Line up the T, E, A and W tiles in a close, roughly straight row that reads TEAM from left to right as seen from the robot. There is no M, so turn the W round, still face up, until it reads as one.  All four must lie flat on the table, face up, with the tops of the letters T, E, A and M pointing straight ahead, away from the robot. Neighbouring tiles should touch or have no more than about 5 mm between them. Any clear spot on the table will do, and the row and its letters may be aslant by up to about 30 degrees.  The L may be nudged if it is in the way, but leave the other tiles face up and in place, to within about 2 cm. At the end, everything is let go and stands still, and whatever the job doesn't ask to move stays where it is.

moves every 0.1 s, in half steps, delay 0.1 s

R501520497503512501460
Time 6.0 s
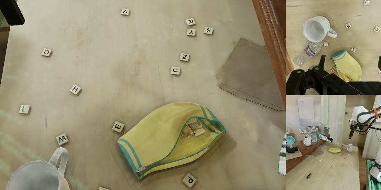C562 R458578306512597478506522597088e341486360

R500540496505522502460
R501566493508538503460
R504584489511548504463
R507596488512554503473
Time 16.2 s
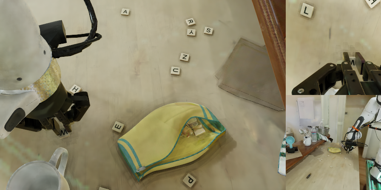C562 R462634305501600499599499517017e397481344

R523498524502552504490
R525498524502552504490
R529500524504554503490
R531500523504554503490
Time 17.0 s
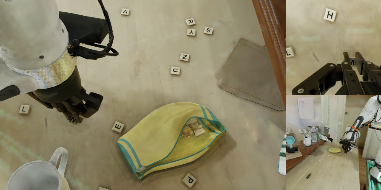C562 R468632310502600499594498466017e397481345

R532508525504554505490
R534510524504554505490
R534512524504554505490
R534514524504554505490
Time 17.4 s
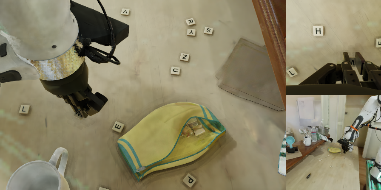C562 R471632313502600499581498442017e398481346

R535514526504554505490
R535514526504554505490
R535514526504556505490
R535514526504556505490
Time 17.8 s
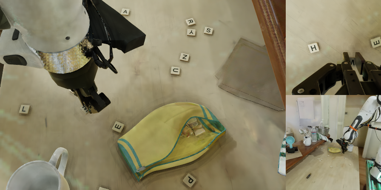C562 R475632315502600498563497422017e399482346

R535516526504556505490
R535520526504554505490
R535526527504554505490
R532532525504548505490
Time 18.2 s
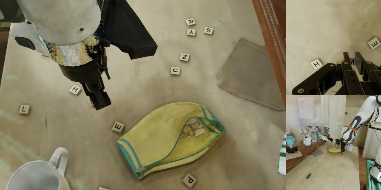C562 R478632318502600498539498408017e402482347

R527536520504538505490
R526536516504530505490
R523536511504520503490
R520536508505512502490
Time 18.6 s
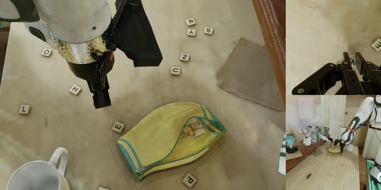C562 R479635320500600498524498403017e405484347

R519534507504508500490
R519532507
R520532506
R519526507
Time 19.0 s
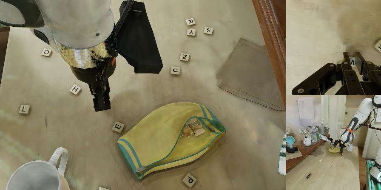C562 R479637320499600499521499402017e408485347

R519522507
R519520507
R521518507
R521516507
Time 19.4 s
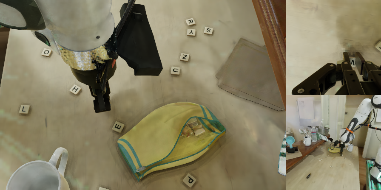C562 R480638320500600499520499402017e409485347

R518516505
R510512502
R504508500
hold
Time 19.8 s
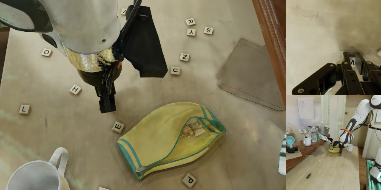C562 R482640321500600500520500402017e411486347

hold
hold
hold
hold
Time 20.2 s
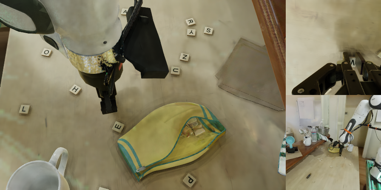C562 R482640321500600500521500402017e412487347

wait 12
R498498501500500500524
R498498501500498500524
R498498501500500500524
R497498499500500500515
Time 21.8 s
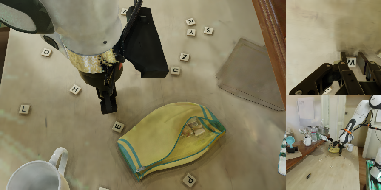C562 R482640321500600500521500402035e412487347

R497498499500500500506
hold
R499484498
R499470498
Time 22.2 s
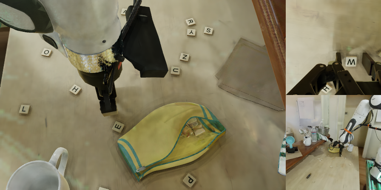C562 R482639321501600500521500402041e410486347

R500466500498484501500
R495464504499470503500
R491476504500432504500
R489486501498400505500
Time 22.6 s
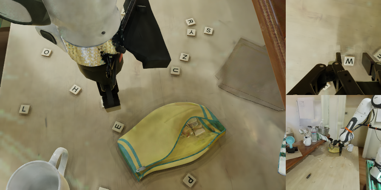C562 R483635322502600500540499408041e408485347

R488494499498378505500
R489498496498370505500
R489500496498366505500
R490500494496364506500
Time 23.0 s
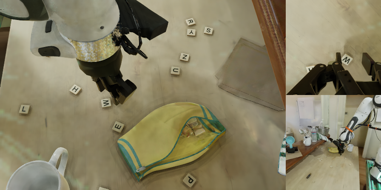C562 R483635322503600501588498452041e407484347

R490500494496362506500
R490500494496360506500
R494496520498386505500
R497492544498414505500
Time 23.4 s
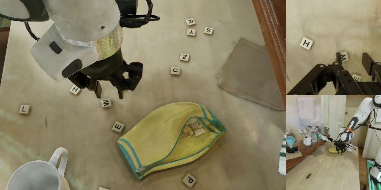C562 R483635323502600500600498509041e406484347

R499494567498432505500
R498494579498442505500
R497496581498446505500
R497498581498446505500
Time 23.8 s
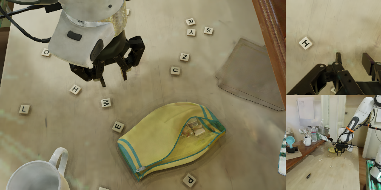C562 R484634334502600501592497540041e406484349

R498498579496448506500
R499498576496448506500
R499498576496448506500
R499498576498448505500
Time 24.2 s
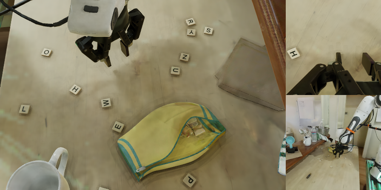C562 R485634347502600501578498562041e405483352

R502498577498448505500
R502498577496448506500
R503500576495448504500
R506500577495448504500
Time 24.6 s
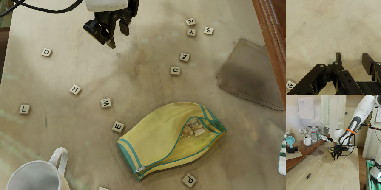C562 R485634360502600501560498580041e406483354

R511500577495448504500
R513500578497448504500
R516502574496450506500
R515508568496454506500
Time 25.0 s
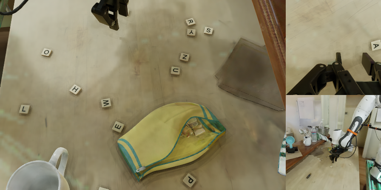C562 R485633374502600501535498594041e406483357

R515512555496464506500
R516520543496470506500
R515526535496474506500
R516528528496478506500
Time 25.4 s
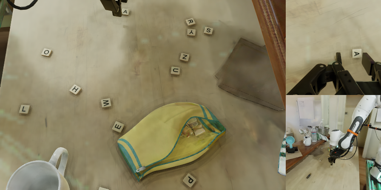C562 R485633380502600501522499598041e407484358

R516528523498482505500
R517528516498488505500
R516530510497492504500
R517530507497496504500
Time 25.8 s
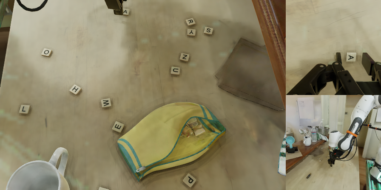C562 R485635382501600501516499599041e409485359

R516530506
R518530505
R518526505
R520524504
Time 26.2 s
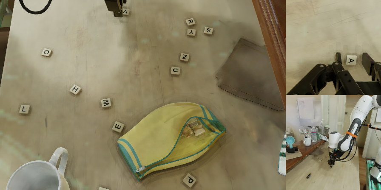C562 R485637382500600500515500599041e411486359

R520520504
R520518504
R520516504
R520516504
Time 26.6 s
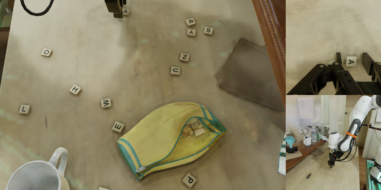C562 R485638383500600500514500599041e413487359

R517514503
R512512503
R507508501
hold
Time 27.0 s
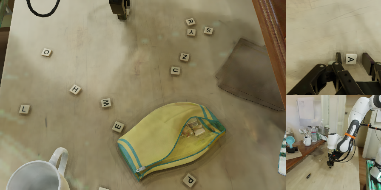C562 R487640383499600500515500599041e415488359

hold
R500500500
hold
hold
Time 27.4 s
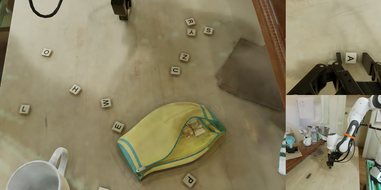C562 R488641383500600500515500599041e416488359

hold
hold
hold
hold
R497504499
R497506499
R497506499
R497506499
R497506499
R497504499
R497502499
R500500500
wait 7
R500496500
R500492500
R500492500
R500492500
R500492500500500500460
R500494500500500500460
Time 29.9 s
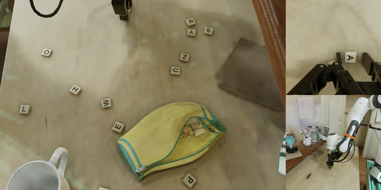C562 R488640383500600500515500599038e416488359

R497494499500500500462
R495496498500500500472
R495496498500500500482
R495496498501500502482
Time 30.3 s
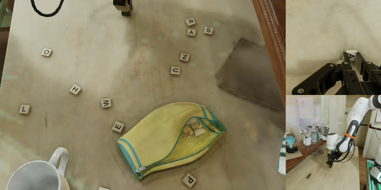C562 R489640383500600500515500599017e416488359

R495484498501500502482
R495470498
R491464482500510500490
R488460466500518500490
R482466444500532500490
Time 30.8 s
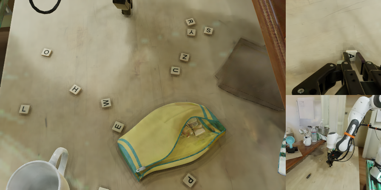C562 R489637382500600500519500598017e413487358

R478472426501542502490
R474478419499548503490
R473484417500550500490
R474488419500550500490
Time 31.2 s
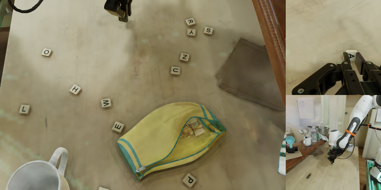C562 R488634371500600500540500592017e409485356

R473490422500550500490
R476492423500550500490
R478492422502552499490
R479492424501552497490
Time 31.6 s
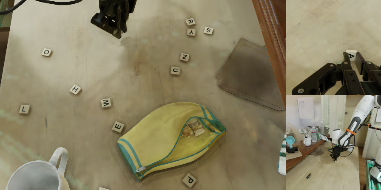C562 R485634359499600499562501579017e407484354

R479492424501552497490
R479492424501552497490
R481494425501552497490
R481494425501550497490
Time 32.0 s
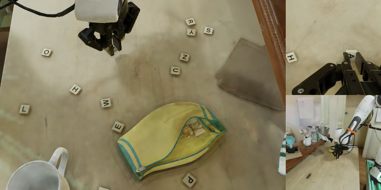C562 R482634347498600499580502560017e405483352

R483494424500550496490
R483500424500550496490
R484504430500548496490
R489504450500538496490
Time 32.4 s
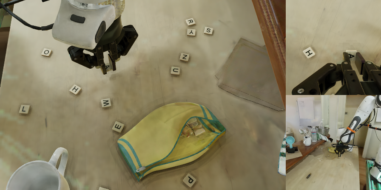C562 R480634335498600499592502538017e404483349

R492510460500530496490
R496516469500526496490
R498520472500522496490
R499526480501516497490
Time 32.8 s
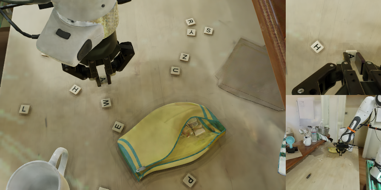C562 R478635329498600499597502524017e404483348

R501530488501510497490
R504528494501506497490
R505526496
R506524495
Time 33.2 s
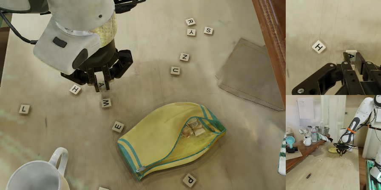C562 R478637328498600500598502522017e406484347

R508518494
R507516492
R508512489
R509510487
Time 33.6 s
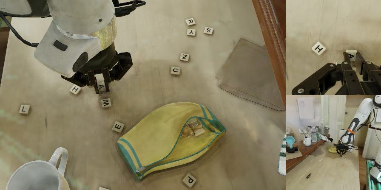C562 R477639328498600500598502522017e407484347

R511508486
R513508485
R513508485
R514508487
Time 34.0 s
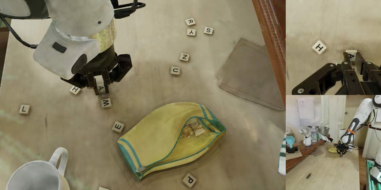C562 R477639327498600500598502521017e407484347

R512508488
R513508489
R513508489
R512508492
R512508492
R510508493
